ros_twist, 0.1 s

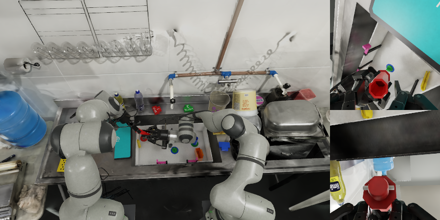R 502 131 65, 9 99 8, -99 8 8, 33. L 508 166 101, -27 -53 -80, 71 45 -54, 58. Camera -122 16 1250, 56 -3 -83, -5 -100 0

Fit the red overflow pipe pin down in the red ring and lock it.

right_twist: {linear: {x: 0.000, y: 0.000, z: 0.000}, angular: {x: 0.00, y: 0.00, z: 0.00}}
right_gripper: {position: 0.000}
left_twist: {linear: {x: -0.005, y: 0.003, z: 0.002}, angular: {x: 0.01, y: 0.00, z: -0.08}}
left_gripper: {position: 0.018}
